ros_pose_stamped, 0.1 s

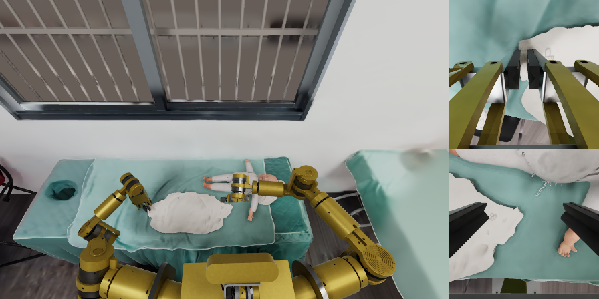R 454 -44 112, 38 -2 -93, 1 -100 3, 90. L 444 497 35, 0 1 -100, 33 -94 0, 8. Camera -87 47 1286, 62 -3 -78, -3 -100 1
right_pose: {position: {x: 0.4539, y: -0.0439, z: 0.1116}, orientation: {x: 0.981, y: 0.009, z: 0.191, w: 0.011}}
right_gripper: {position: 0.0901}
left_pose: {position: {x: 0.4437, y: 0.4971, z: 0.0347}, orientation: {x: -0.986, y: -0.170, z: -0.003, w: 0.003}}
left_gripper: {position: 0.0085}

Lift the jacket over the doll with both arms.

right_pose: {position: {x: 0.4489, y: -0.0420, z: 0.1084}, orientation: {x: 0.982, y: -0.006, z: 0.191, w: 0.006}}
right_gripper: {position: 0.0910}
left_pose: {position: {x: 0.4437, y: 0.4969, z: 0.0345}, orientation: {x: -0.986, y: -0.170, z: -0.003, w: 0.003}}
left_gripper: {position: 0.0000}
